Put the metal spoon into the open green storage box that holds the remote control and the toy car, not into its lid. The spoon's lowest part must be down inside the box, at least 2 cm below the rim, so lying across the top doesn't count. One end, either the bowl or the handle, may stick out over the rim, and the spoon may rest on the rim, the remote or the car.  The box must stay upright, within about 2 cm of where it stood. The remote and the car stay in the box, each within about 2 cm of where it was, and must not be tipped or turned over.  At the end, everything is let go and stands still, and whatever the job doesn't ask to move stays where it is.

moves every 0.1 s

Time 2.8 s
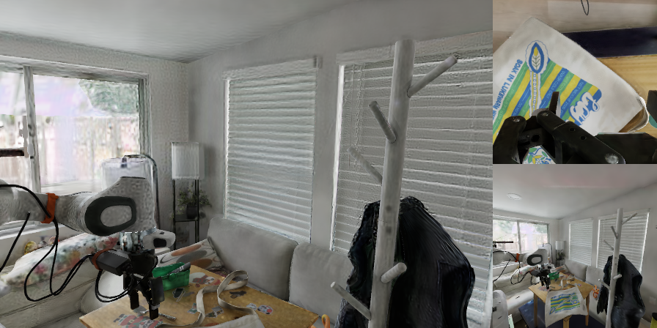C507 R439623437509599490426513566087e350546357

R498501512500505500500
R496503523501510501500
R492504541502521501500
R491505556503529502500
R492505564503537502500
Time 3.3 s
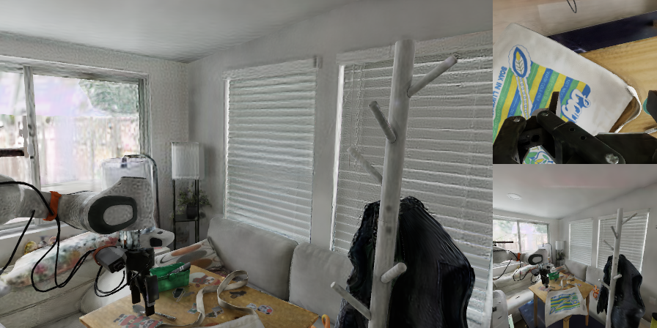C507 R435624446507599492440511579087e353544362

R494505566504541503500
R497505565504544503500
R498505564505545503500
R498506564505545502500
R496508565505545502500
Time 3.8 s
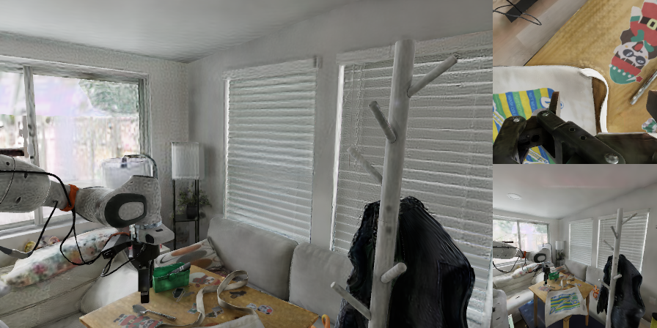C507 R432627468502600496488505599087e360538376

R495514568505543501500
R493519570504541501500
R495522561503529501500
R496523551502518502500
R500515534501510503500
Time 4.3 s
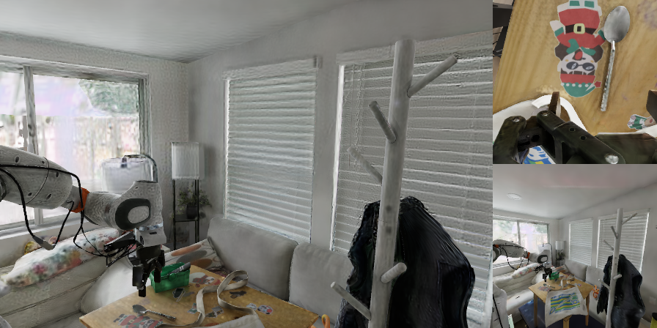C507 R428635487501600499525501597087e368536387

R504508521501506502500
R506501512501504501500
R505498509
R504497507
R503497507
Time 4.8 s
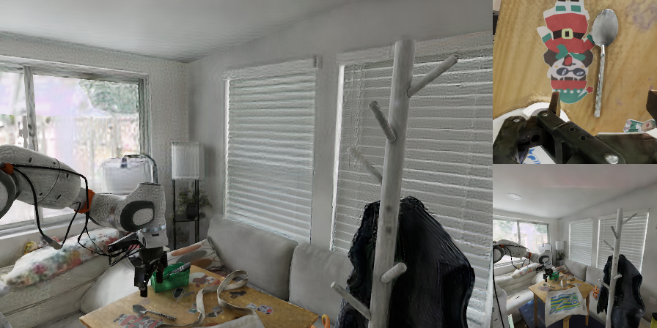C507 R429636490500600500528500596087e371535390

R503498506
R502499504
R501501502
hold
hold
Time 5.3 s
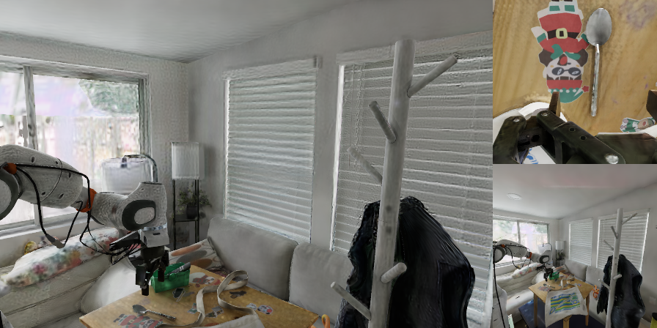C507 R429636492500600500530500596087e372535391

hold
hold
hold
R505508499500500500483
R509517499500500500483
R515532498500501500468
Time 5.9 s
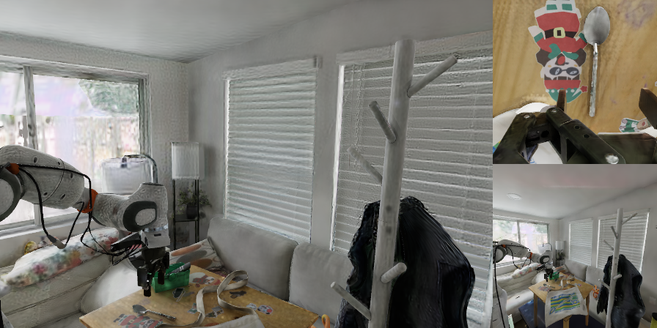C507 R430637492500600501530500595072e373535392

R519545496499501500477
R516550495499501500468
R511549495499500500477
R506538496499500499486
R502527496499500499495
